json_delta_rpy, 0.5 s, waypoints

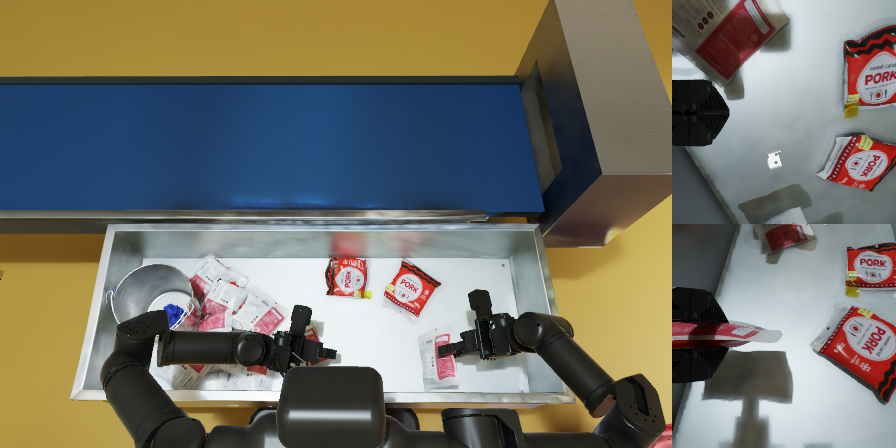R 257 -312 160, -3 42 -91, 6 -91 -42, 23. L 265 5 110, 8 -45 -89, -27 -87 42, 0. Camera 24 -20 1510, 43 1 -90, 0 -100 -1

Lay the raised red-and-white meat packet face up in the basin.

{"right": {"position": {"x": -8.5, "y": -102.4, "z": 7.0}, "rotation": {"roll": -28.9, "pitch": -1.9, "yaw": -2.2}, "grip": 0.00}, "left": {"position": {"x": -3.5, "y": 110.5, "z": -13.7}, "rotation": {"roll": 12.3, "pitch": 2.9, "yaw": 6.0}}}
